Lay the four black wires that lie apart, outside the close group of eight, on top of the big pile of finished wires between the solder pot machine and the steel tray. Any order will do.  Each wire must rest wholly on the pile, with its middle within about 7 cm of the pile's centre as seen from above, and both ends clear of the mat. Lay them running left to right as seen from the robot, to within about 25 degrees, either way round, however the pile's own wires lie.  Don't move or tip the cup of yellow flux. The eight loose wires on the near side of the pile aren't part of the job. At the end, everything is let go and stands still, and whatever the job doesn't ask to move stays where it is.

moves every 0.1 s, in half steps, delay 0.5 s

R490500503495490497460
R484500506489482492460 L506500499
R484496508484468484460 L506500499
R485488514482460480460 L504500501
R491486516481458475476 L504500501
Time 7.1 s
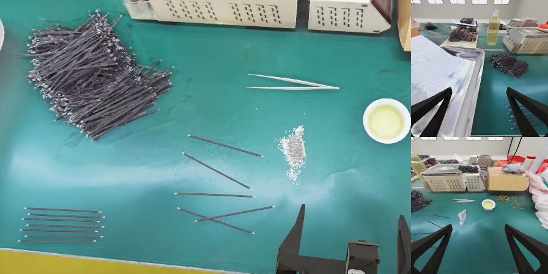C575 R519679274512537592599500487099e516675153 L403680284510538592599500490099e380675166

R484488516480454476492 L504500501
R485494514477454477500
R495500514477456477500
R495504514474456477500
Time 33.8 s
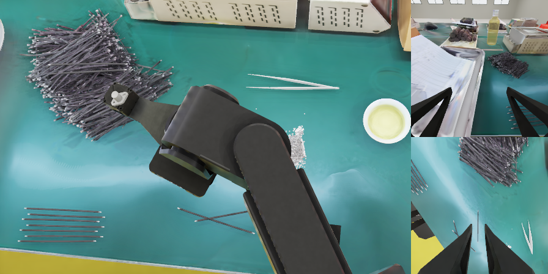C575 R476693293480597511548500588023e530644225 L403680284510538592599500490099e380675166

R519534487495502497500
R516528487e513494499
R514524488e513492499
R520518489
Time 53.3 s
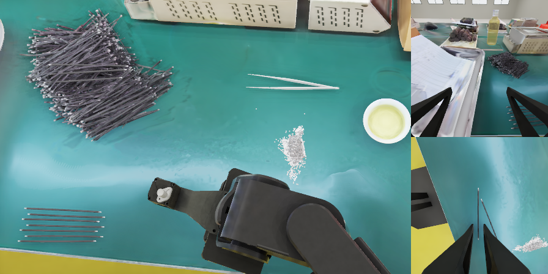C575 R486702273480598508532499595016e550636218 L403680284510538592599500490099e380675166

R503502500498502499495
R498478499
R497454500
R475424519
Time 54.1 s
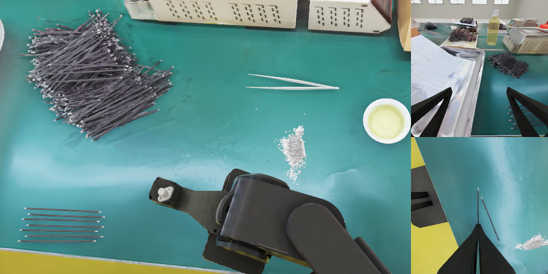C575 R487701272483598505533502594000e550635219 L403680284510538592599500490099e380675166

R480488498e498490510
R484486501
R488478511505498503500
R489482509
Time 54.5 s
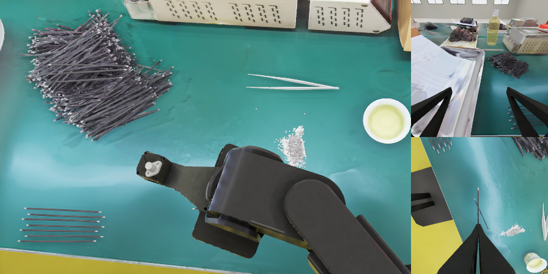C575 R485690277483598507535499594000e550632221 L403680284510538592599500490099e380675166

R490488503
R491494499
R493498500
R496500499
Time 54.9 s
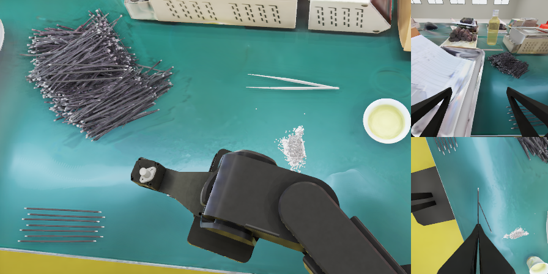C575 R484690276482598506533500594000e550632222 L403680284510538592599500490099e380675166

hold
hold
hold
R483496520503498500500
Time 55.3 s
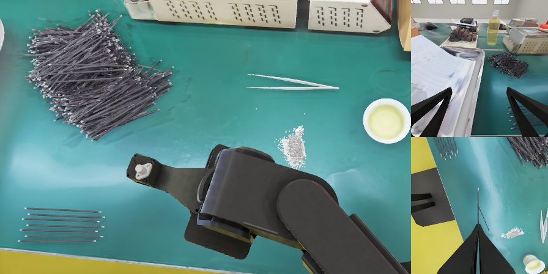C575 R483689277481598507533499595000e550631222 L403680284510538592599500490099e380675166

R466492537506494499500
R444490563514486498500
R438496574519482494500
R440502578520480492500e429468560
R443504577522478493500e426464556
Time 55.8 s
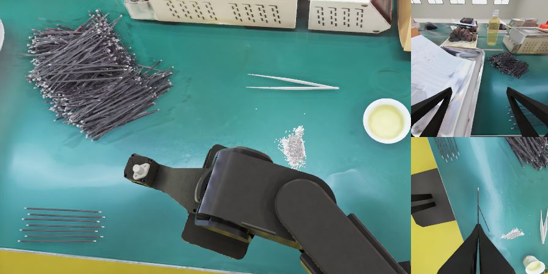C575 R482688277480598507532499595000e547631225 L403680284510538592599500490099e380675166

R449508576521478491500
R449512576521480491500
R451518570516484492500
R455520564513488492500
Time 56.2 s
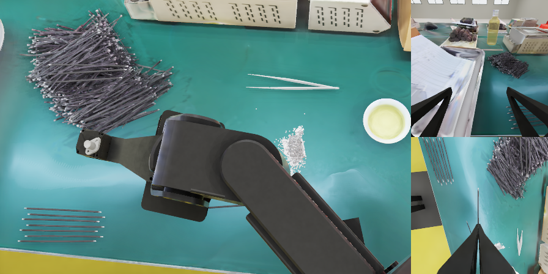C575 R467685291478596518518486597000e536627234 L403680284510538592599500490099e380675166

R474526555509494491500
R485532543503500492500
R500534532500504493500
R507532522500504493500
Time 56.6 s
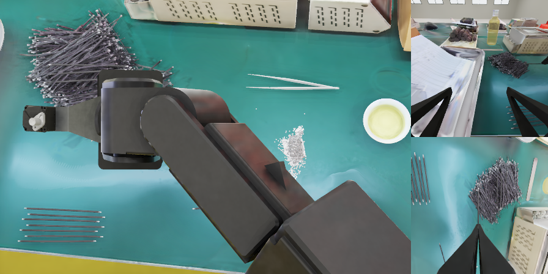C575 R453685306475592530500470595000e521620243 L403680284510538592599500490099e380675166

R514528515500504493500
R515522510
R511516508
R511514505
